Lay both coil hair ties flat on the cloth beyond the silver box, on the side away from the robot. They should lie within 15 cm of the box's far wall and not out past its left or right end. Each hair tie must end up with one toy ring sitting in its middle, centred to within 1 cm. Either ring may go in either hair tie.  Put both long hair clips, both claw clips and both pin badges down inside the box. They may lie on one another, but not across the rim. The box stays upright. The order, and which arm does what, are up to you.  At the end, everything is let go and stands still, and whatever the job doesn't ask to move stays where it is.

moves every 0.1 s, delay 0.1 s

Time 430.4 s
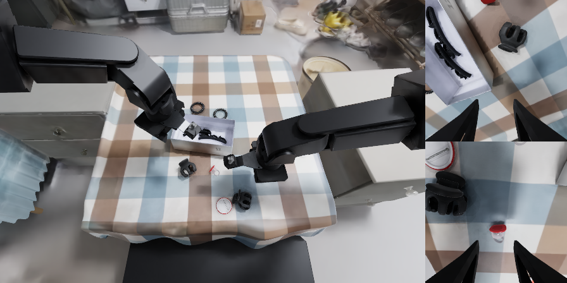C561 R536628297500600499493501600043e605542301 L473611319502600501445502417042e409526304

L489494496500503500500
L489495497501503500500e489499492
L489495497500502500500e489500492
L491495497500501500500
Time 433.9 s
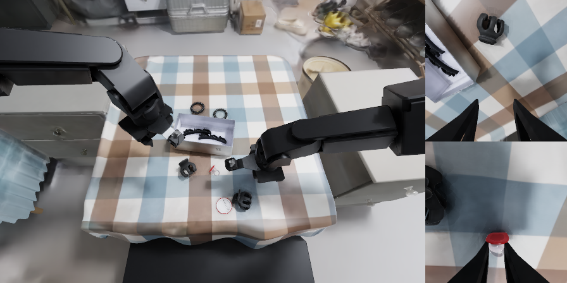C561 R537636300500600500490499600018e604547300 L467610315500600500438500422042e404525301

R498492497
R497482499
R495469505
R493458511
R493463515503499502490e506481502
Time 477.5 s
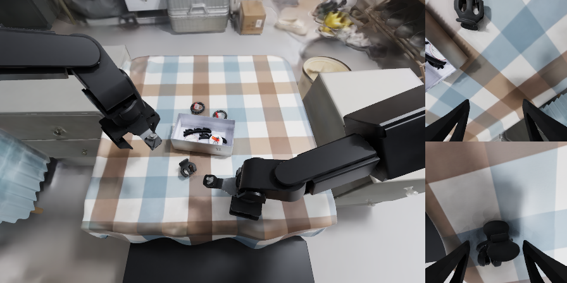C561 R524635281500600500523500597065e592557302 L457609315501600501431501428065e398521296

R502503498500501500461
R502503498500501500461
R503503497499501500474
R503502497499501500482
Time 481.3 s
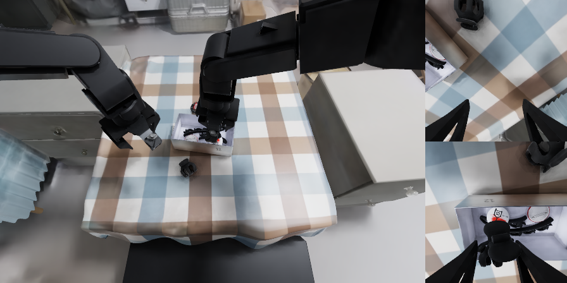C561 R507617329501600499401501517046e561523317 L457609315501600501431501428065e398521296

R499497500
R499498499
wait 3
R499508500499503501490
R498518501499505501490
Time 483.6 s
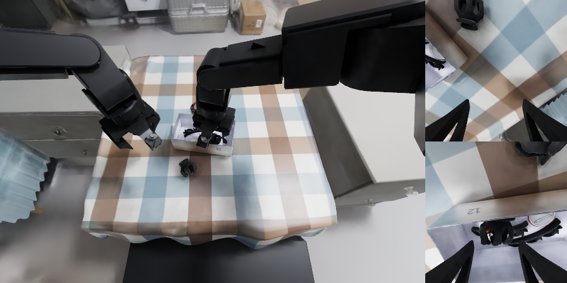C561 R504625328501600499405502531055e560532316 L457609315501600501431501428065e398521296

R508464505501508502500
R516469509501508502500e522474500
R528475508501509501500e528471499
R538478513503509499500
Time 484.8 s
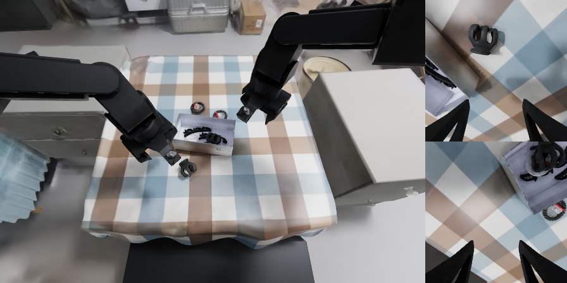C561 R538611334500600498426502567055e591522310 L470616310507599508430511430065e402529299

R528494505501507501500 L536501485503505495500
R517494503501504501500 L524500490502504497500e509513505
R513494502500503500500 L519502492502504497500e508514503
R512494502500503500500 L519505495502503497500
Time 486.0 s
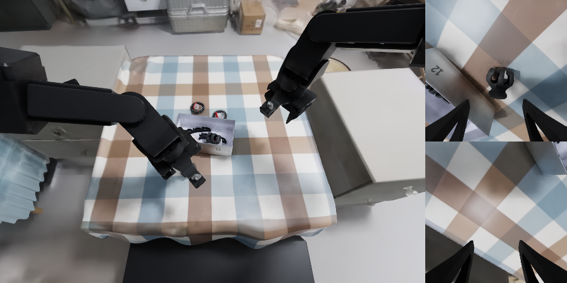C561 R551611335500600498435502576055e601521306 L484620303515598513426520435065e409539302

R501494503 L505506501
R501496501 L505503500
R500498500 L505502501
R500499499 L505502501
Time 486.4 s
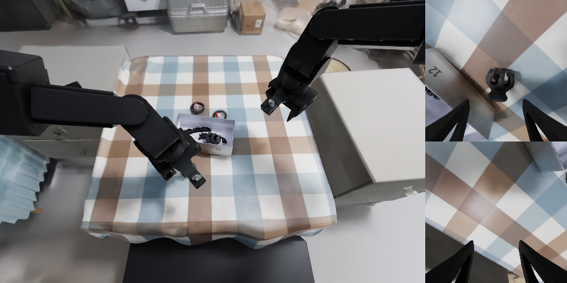C561 R552610336500600499435501576055e602520306 L484622304515598513426520435065e409540302

L505502501
L505502501
L504501500
hold
hold
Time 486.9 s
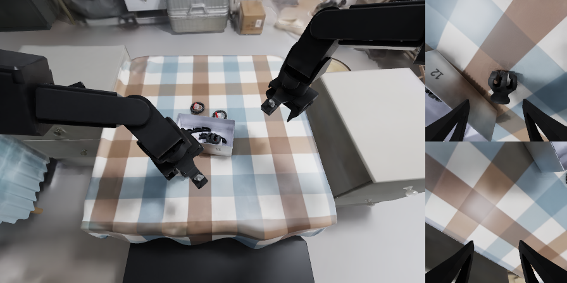C561 R552610336500600499435501576055e602520305 L485622304515598513426520436065e410540303

hold
L500507499501502500500
L500515498501505499500
L499520495499505500500
L498520496499505501500
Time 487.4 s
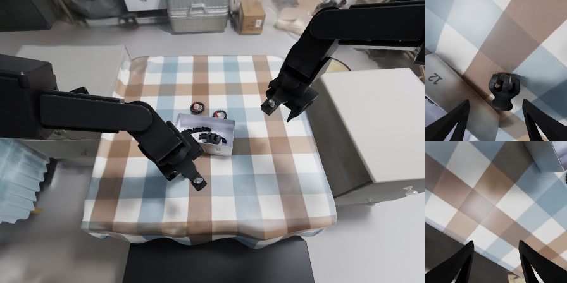C561 R552610336500600499435501576055e602520305 L486626304517597514424522439065e411542303

L499515499499503500500
L499512499
L498509500
L499508499
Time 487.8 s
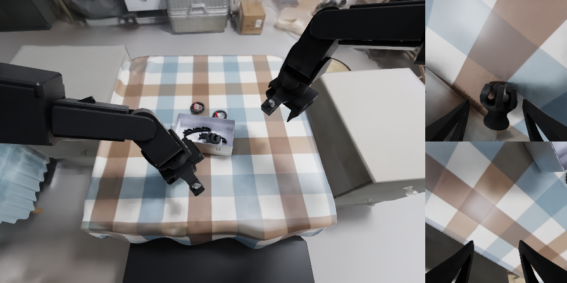C561 R552610336500600499435501576055e602520305 L485632303518598513421522442065e412546302

L500506499
L500506500
L500504500
L500503499
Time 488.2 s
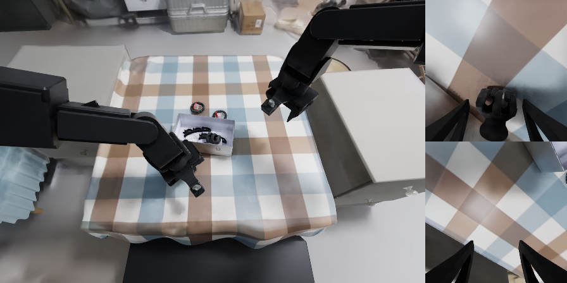C561 R552610336500600499435501576055e602520305 L485635303518598513421522442065e413547302

hold
hold
L500499500500500501461
L500499500500500501461
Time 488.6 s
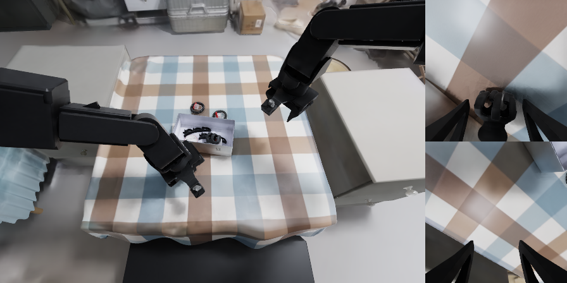C561 R552610336500600499435501576055e602520305 L485635303517598513421521442058e413548302

L500499500500501500475
L499499500500500500481
L499499500500500500481
L498499500500500500481
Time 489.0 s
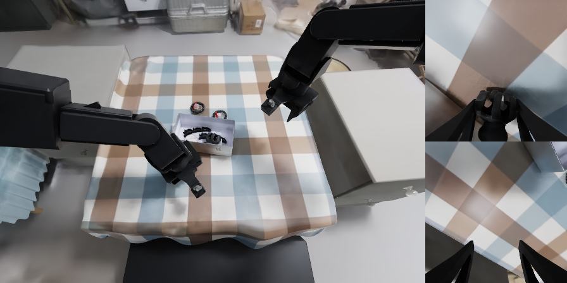C561 R552610336500600499435501576055e602520305 L486635303517598513421522442047e413547302

L498488500
L498477500
L501464501500498499490
L499455505502496499490
L500462508502485500490
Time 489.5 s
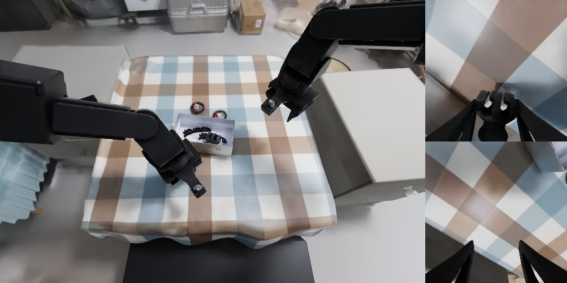C561 R552610336500600499435501576055e602520305 L485628301515598510422518440047e412544303

L500472506501475500490e488500492
L500480508501473500490e489507490
L499483503497472499490
L499485507498472500490
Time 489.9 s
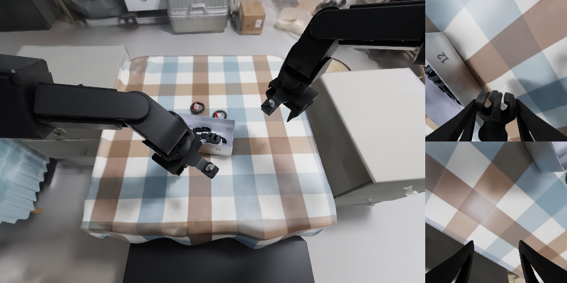C561 R552610336500600499435501576055e602520305 L485618305508599515447517417047e409543302

L500484511499472499490
L500487511498472499490
L500489511498472499490
L501492513498472499490e503496504
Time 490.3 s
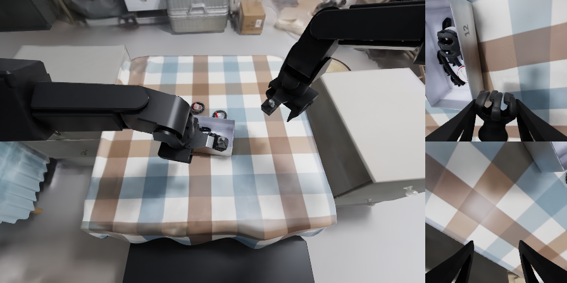C561 R552610336500600499435501576055e602520305 L485613309501599514486514402047e409544301

L503494514498472498490e507492507
L503494517499474499490
L504494519499474499490
L504496520499472498490
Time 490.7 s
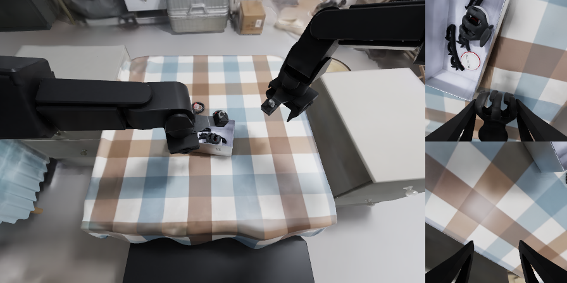C561 R552610336500600499435501576055e602520305 L485612314497599510527511404047e410544302

L505499517498472497490e512497508
L506500515497472497490e513494510
L502496519499473500490
L505494521500472498490
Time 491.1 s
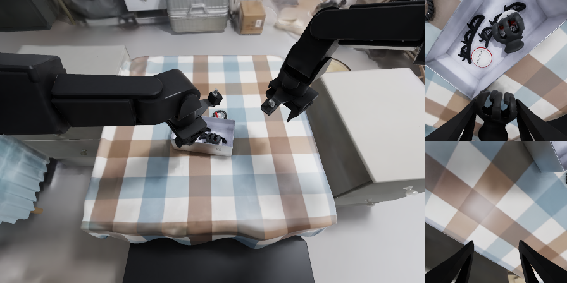C561 R552610336500600499435501576055e602520305 L485613319495600504564506423047e414545304

L505496520500472497490
L506499516498472496490e513499507
L505500515498472496490e513497508
L502496521501473499490
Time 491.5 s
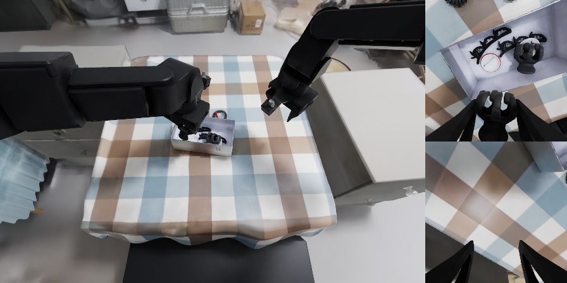C561 R552610336500600499435501576055e602520305 L486613325498600499590501456047e418547305

L504494523501472497490
L506500514501483497490
L505508505500495498490e506499503
L502512498e504496503
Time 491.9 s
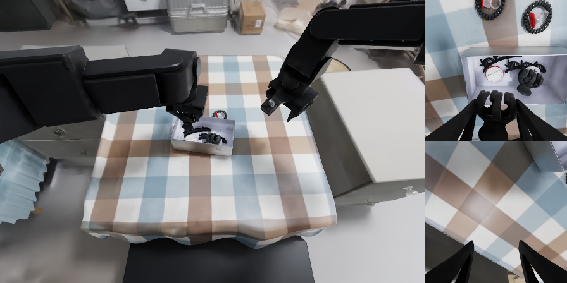C561 R552610336500600499435501576055e602520305 L487612332501600501599499485047e422548307

L498507502
L501498506
L502496504
L503496503
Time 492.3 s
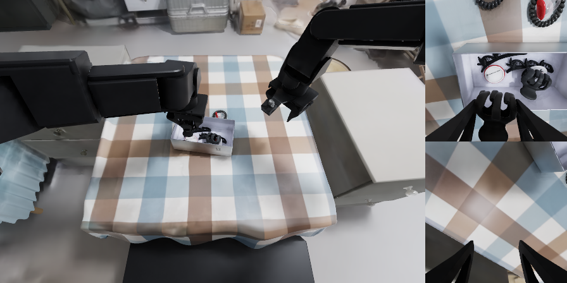C561 R552610336500600499435501576055e602520305 L486617331500600499599500485047e422549307

L503496503
L503496503
L503496503
L502496503
L501496503
L501497503
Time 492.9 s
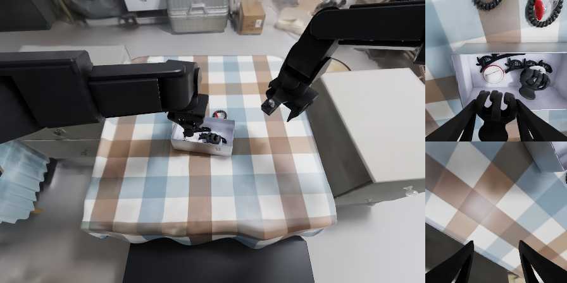C561 R552610336500600499435501576055e602520305 L487616331500600499599500485047e423549307

L501498502
hold
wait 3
L500507502
L500515503
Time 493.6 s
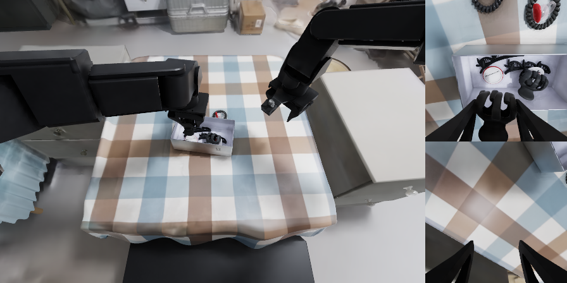C561 R552610336500600499435501576055e602520305 L487616332500600500599500485047e423549307

L500522502
L500526499
L500523496
L499518497
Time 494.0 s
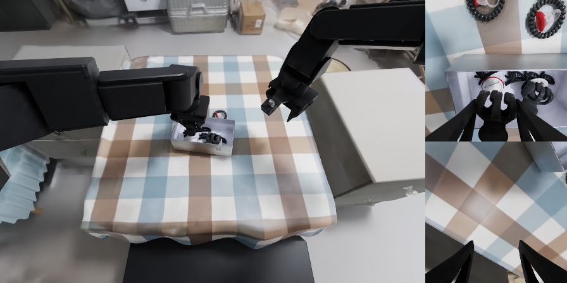C561 R552610336500600499435501576055e602520305 L488622334500600501599500484047e424552306

L499513497
L499510496
L500507496499500501514
L500505496499500500511
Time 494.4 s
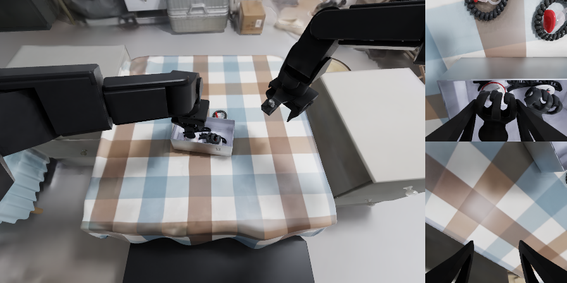C561 R552610336500600499435501576055e602520305 L487626335500600501599500485047e425554306

L500504495499500500509
L499504495
L499504494
L500504494
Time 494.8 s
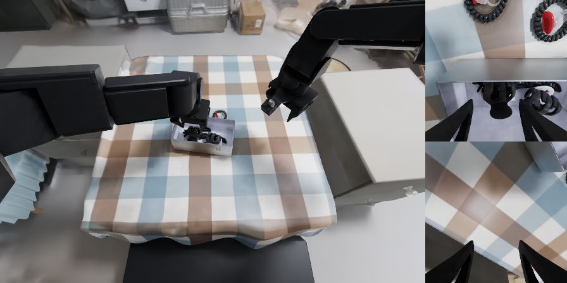C561 R552610336500600499435501576055e602520305 L488626335500600502599500485056e425554306

L495492496
L491479500
L481465504
L468456511
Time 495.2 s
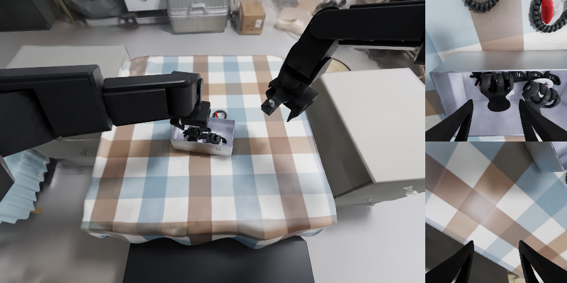C561 R552610336500600499435501576055e602520305 L487623333500600499599500484056e424553306

L464465510
L471478507e476471495
L478487503e483477496
L479487505
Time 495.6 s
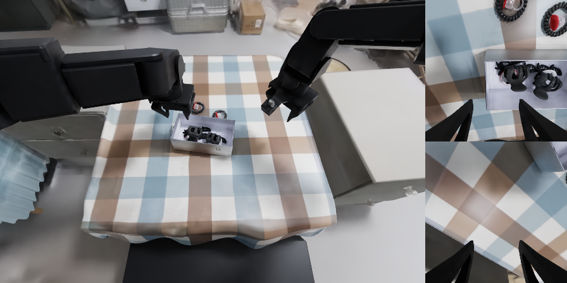C561 R552610336500600499435501576055e602520305 L478612336501600499599499485056e415543305

L482490504
L484495501
L487496501
L486496501
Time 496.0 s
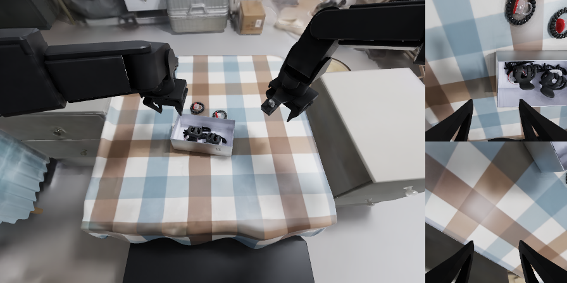C561 R552610336500600499435501576055e602520305 L473610337501600501599499485056e411539304

L485496502e492486498
L485496502e492486498
L484495504
L487496503
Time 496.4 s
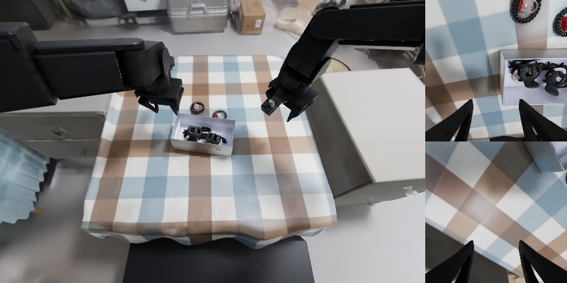C561 R552610336500600499435501576055e602520305 L471610337501600500599499484056e410537303

L490498502
L492498501
L492497501
L492497501
L492498502
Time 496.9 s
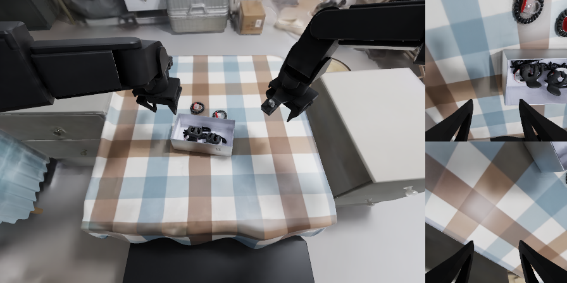C561 R552610336500600499435501576055e602520305 L469610338501600500599499485056e409536303

L494498501
L497498500
hold
hold
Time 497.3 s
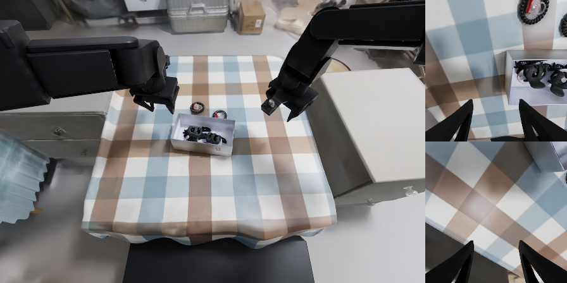C561 R552610336500600499435501576055e602520305 L468609338500600500599500485056e408536302

hold
hold
hold
hold
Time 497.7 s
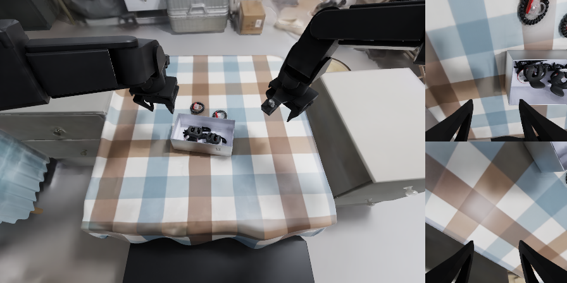C561 R552610336500600499435501576055e602520305 L468609338500600500599500485056e408536302

hold
hold
hold
hold
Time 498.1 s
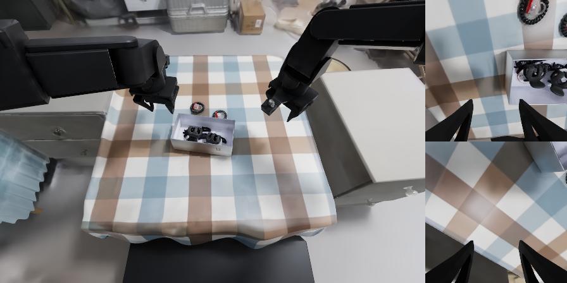C561 R552610336500600499435501576055e602520305 L468609338500600500599500485056e408536302

hold
hold
hold
hold
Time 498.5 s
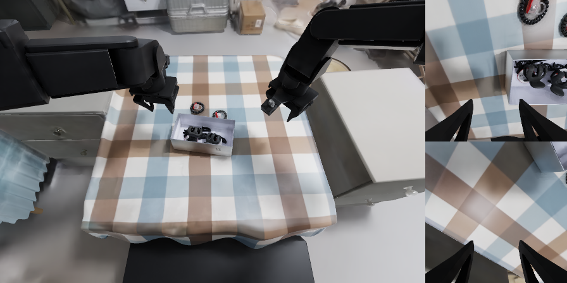C561 R552610336500600499435501576055e602520305 L468609338500600500599500485056e408536302

done
